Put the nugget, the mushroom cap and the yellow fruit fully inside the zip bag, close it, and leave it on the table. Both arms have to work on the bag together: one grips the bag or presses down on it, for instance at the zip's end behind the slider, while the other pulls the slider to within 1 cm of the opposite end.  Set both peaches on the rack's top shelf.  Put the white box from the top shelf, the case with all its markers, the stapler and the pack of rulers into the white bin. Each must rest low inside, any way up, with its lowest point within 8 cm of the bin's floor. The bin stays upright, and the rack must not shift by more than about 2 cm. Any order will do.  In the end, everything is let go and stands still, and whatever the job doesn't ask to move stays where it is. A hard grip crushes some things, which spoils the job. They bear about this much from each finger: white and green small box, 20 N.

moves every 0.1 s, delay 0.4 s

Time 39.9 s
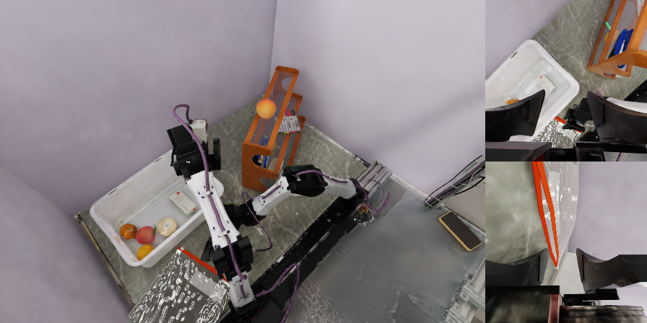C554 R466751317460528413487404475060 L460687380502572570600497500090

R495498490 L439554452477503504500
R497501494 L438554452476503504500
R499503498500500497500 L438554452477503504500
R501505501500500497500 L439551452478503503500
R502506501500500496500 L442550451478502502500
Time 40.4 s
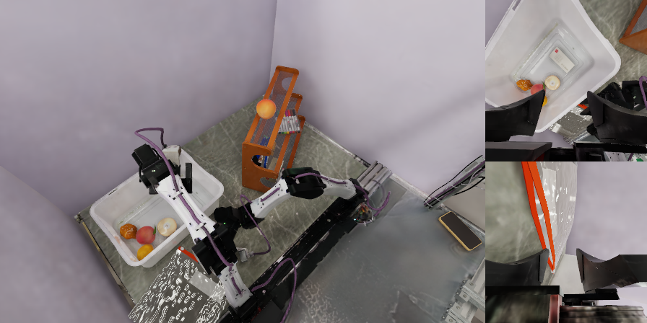C554 R464750314460527413491404475060 L436707364500588548600499502090

R502505502500500496500 L451543457481502501500
R502504501500500497500 L460537462483502500500
R501503501 L474528470487503499500
R501502501 L483521477490502498500
L493513484493502497500
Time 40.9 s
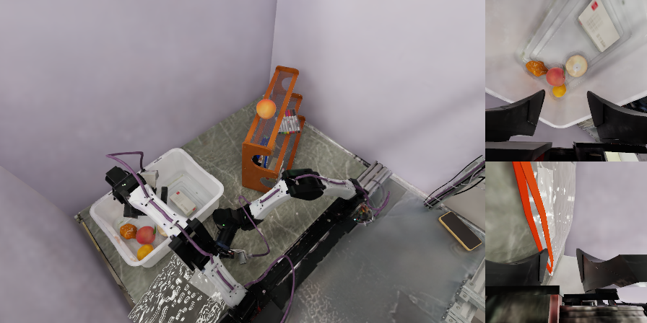C554 R463750313460527413490404475060 L412726349494596527600505504090

L498508489495502497500
L502507491496502496500
L503507491496502496500
L504507492497502496500
L504507492497501496500
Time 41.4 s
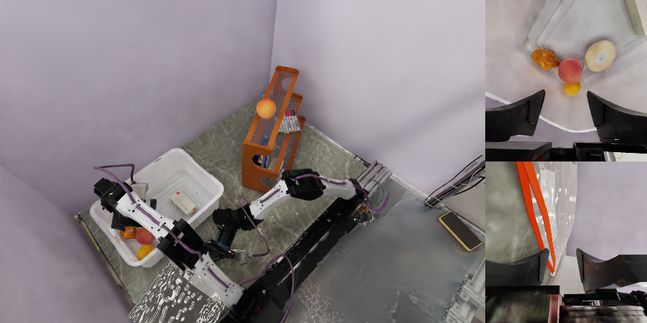C554 R463751313460528413488404475060 L404732343492598518600508503090

L503507493497501496500
L502506494497500496500
L502504496498500497500
L501501498
L502498500
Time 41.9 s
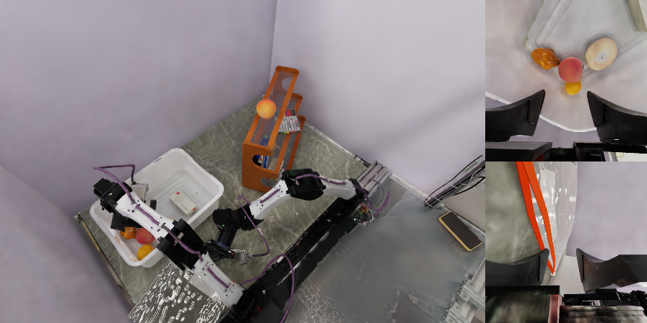C554 R463751313460528413488404475060 L404733342494598517600506502090

L500497501
L500497501
L500497501
L500497501
L500497501
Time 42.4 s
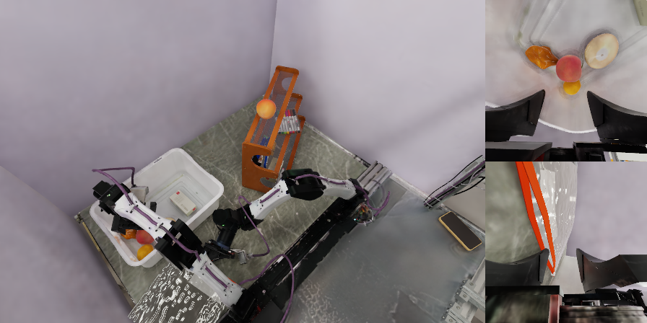C554 R464750313461528412488404475060 L405734341496599515600503501090

L500497501
L501497500
L501497500
L500497501
L501498500
L501497500
L500497500
L501498500
L500498500
R500500500500500500460 L497509505502497503500
R500500500500500500460 L494521509503495505500
R500500500500500500460 L495531511502493505500
R500500500500500500479 L493535514502493506500
R500500500500500500483 L492532513502495505500
L494528512501497504500
L495521511501499504500
L496520509
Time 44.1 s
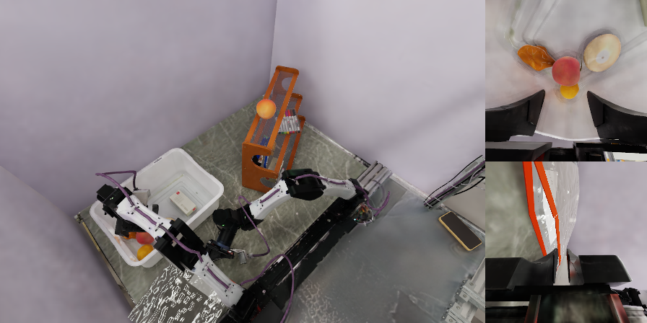C554 R464750313461528412488404475004 L406742340496599514600503506090

L498517507
L499512506
R501492501 L497507507500500502462
R501485502500500499500 L498506506500500501462
R501479502 L499506506500500501472
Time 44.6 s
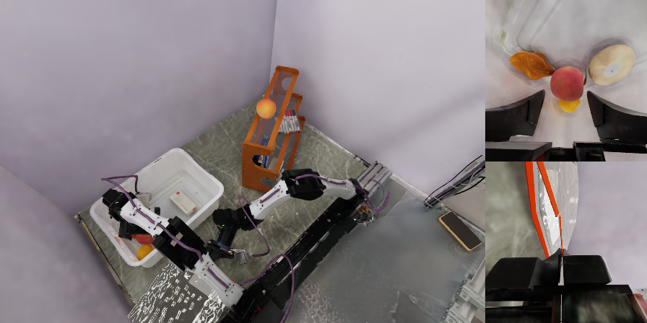C554 R464751313461528412488404475001 L406750341495599514600504509090

R501472501500500500500 L499506506500500501487
R501470500 L503493502499500500487
R500468499 L508481497498500498488
R499467500499500504500 L508468494498500498490
R499470500499500504500 L506456493
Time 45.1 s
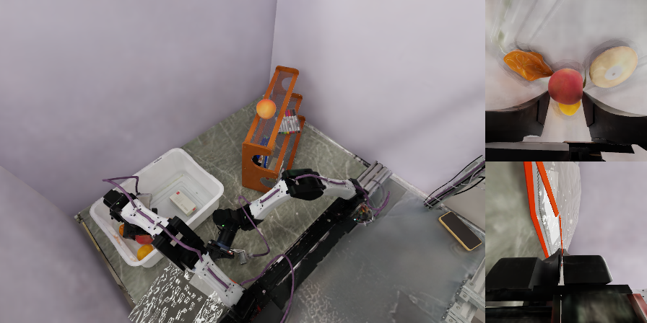C554 R464752313461530413486404474001 L405750342494599515599505509065

R499471500499500503500 L502457496500500500490
R499471499499500503500 L501462497500500501490
R499473499499500503500 L503476496
R499479499499500503500 L505488495
R500491500 L506494495
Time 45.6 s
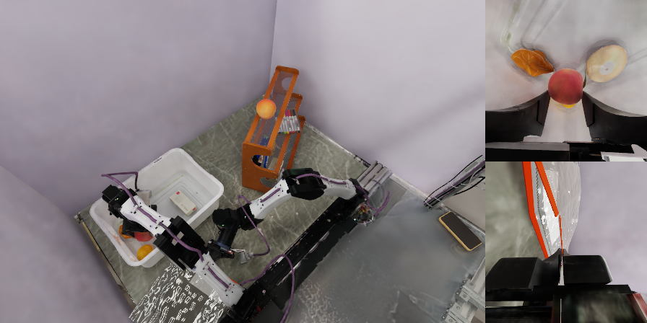C554 R464751313462530413485405474001 L405741343493599515599506508065

R501504501 L504496496
R501510501 L503496497
R501510500 L502496498
R500508500 L501496498
R500508500 L501497499
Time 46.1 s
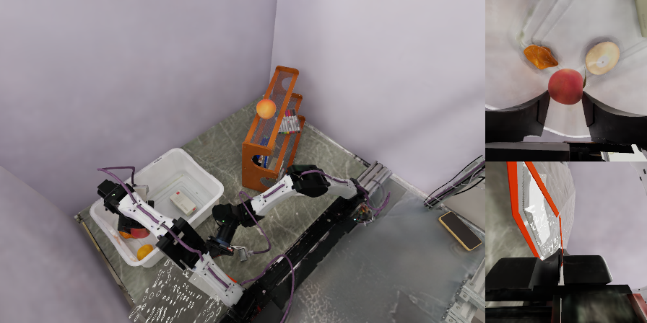C554 R464741313460527412490404475001 L405736342492599515599506508065

R500508501
R500508500
R500507500
R500507500
R500507500
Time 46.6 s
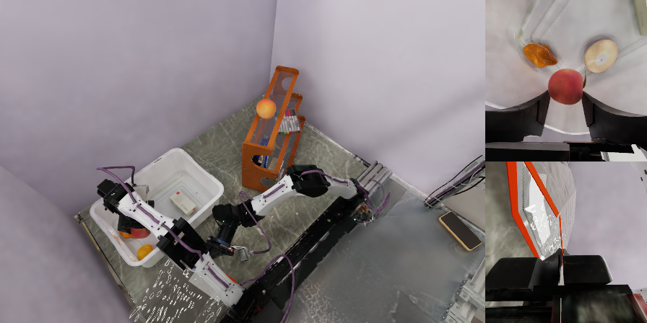C554 R464742313460527412489404475001 L406735342493599514599506508065

R500507500
R500506500
R500504500
hold
hold
hold
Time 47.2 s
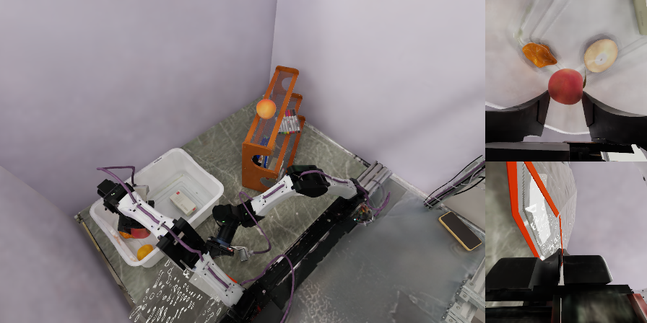C554 R464743313461528412488404475001 L406735342493599514599506508065

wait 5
L510491508503500499490
L520483517506499497490
L536467530510500496490
L550454540514501495490
L559444545517502495490
L563439546519502495490
L564439544519502495490
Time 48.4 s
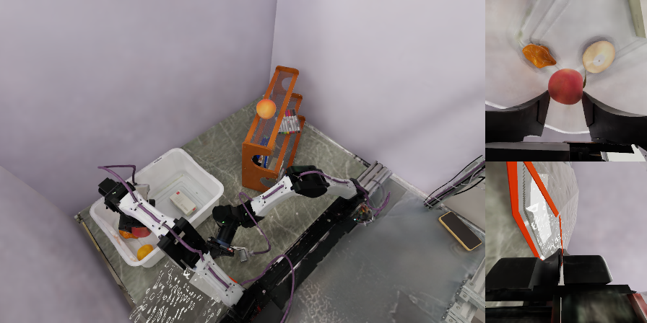C554 R464744313461528412488404475001 L411732346494598517600505508065

L564442542519502494490
L564446541519502493490
L565448541519502493490
L564447541519502494490
L563444541520502495490
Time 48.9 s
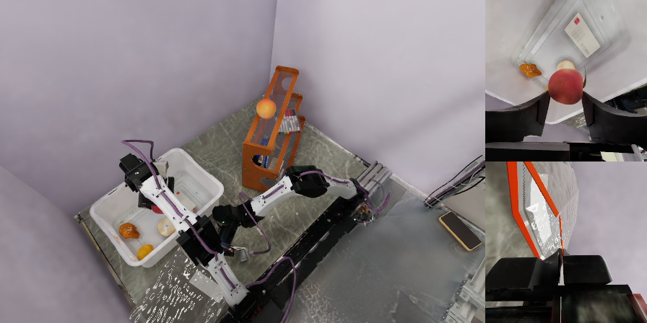C554 R464744313461528412488404475001 L430713361496594534600503504065

L561441542522501496490
L560440541522501496490
L558439543524500497490
L556436546526500498490
L558439546527500498490
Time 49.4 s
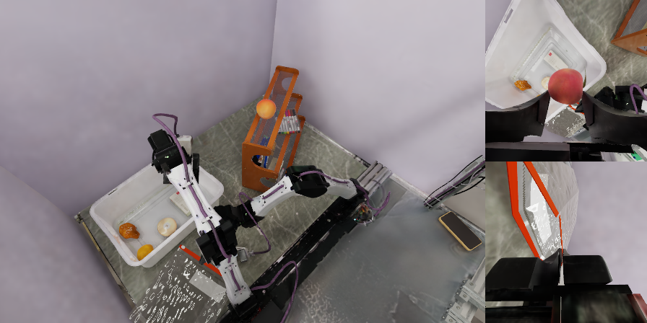C554 R464744313461528412488404475001 L454695376501586552600500498065

L557438547528500499490
L556445548528500499490
L556446549529500499490
L554459547527500498490
L553470544524500498490
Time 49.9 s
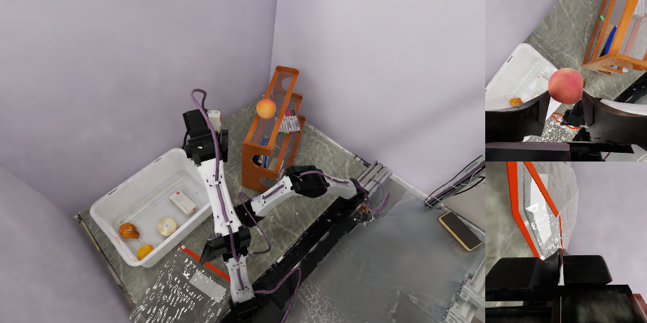C554 R464744313461528412488404475001 L480676389506570571600499493065

L549485539520500498490
L546491536519500498490
L534501533516500498490
L524506531514499498490
L511506530513498498490
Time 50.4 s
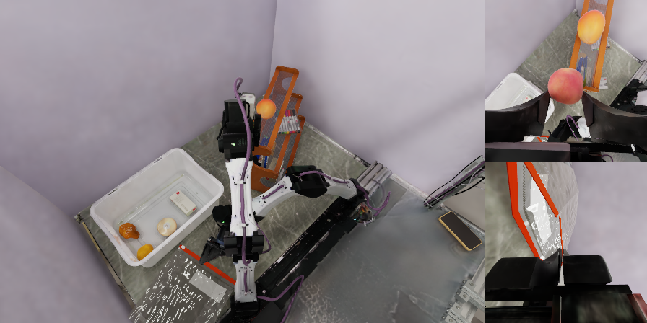C554 R464744313461528412488404475001 L505668401512554583599500486065

L504506528511498499490
L499503523510498499490
L498500518508498499490
L498498514507498499490
L498497510505498499490
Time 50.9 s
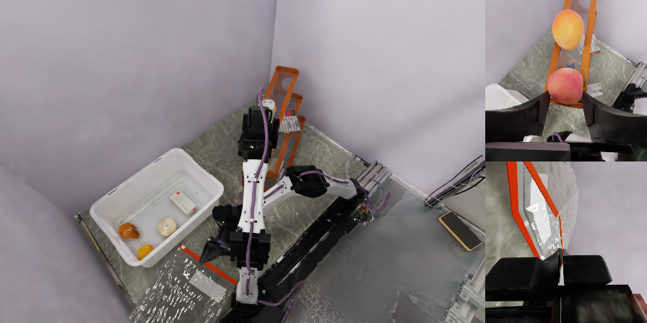C554 R464744313461528412488404475001 L516679408515551585599499483064

L498497509504498499527
L498498508504498500527
L498498508504499500523
L498497508504499500500
L499493507504499499500
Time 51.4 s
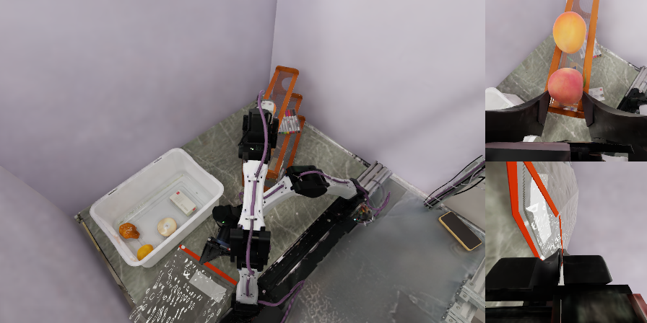C554 R464744313461528412488404475001 L516680410514547587599499484067

L499492506504499500500
L499495504
L499497503
L500498502
hold
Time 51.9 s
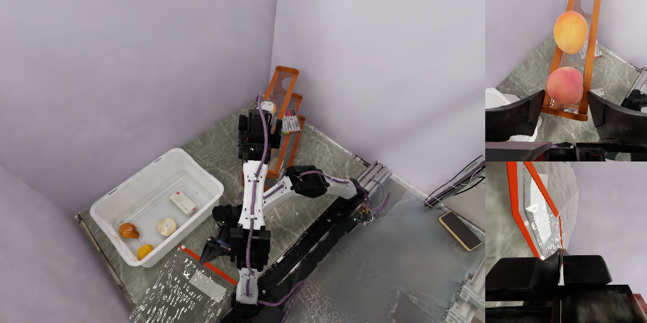C554 R464744313461528412488404475001 L516680412514546588599500485090

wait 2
L498494488499501500500
L497488475497501500500
L493481462497500500500
L492474452497501499500
L482476452496497497500
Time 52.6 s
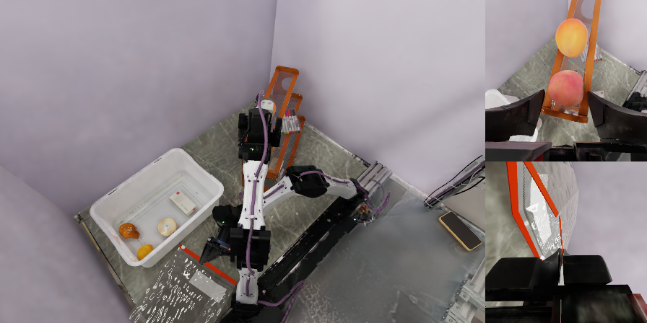C554 R464744313461528412488404475001 L516679412513544589599500485090

L472487457493493495500
L454509462488487493500
L442524465485483491500
L434537464484480492500
L431545461484479492500
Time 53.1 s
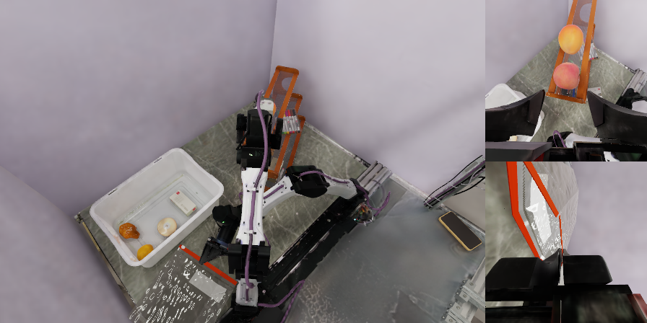C554 R464744313461528412488404475001 L512668400511542590599499488090

L435555461485480494500
L437559463485481495500
L439564465486482496500
L439561468488482497500
L438560468489482498500
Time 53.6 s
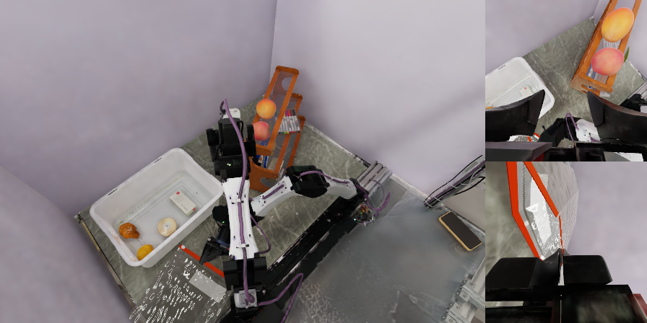C554 R464744313461528412488404475001 L486676389492554584599492515090

L437557467489481498500
L436554467490480498500
L435555467490480498500
L436561467490480498500
L438569467488481497500
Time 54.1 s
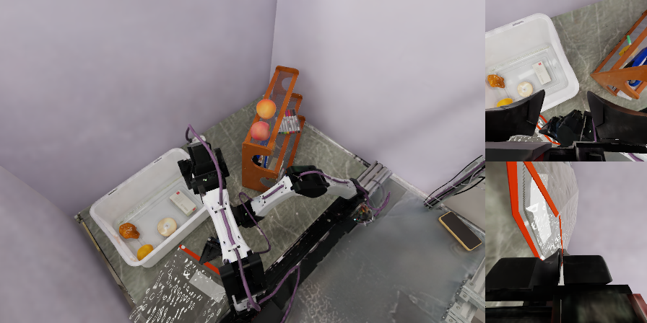C554 R464744313461528412488404475001 L462700376476569568591492541090

L446571466489482497500
L453567466490484497500
L464559468492486497500
L470553470492488497500
L480544474493491497500
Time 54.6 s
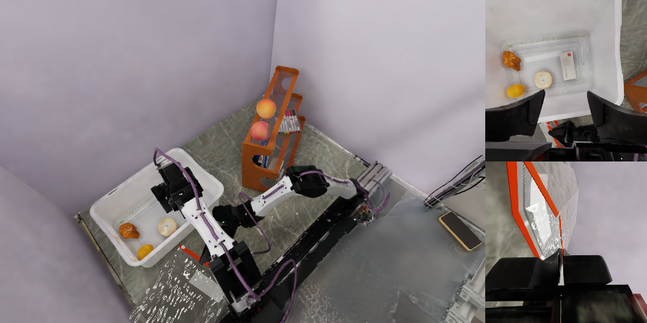C554 R464744313461528412488404475001 L438719364461576552577495564090

L487539477493494497500
L495529483495496497500
L499522487496498497500
L501518490496499497500
L502517490496499497500
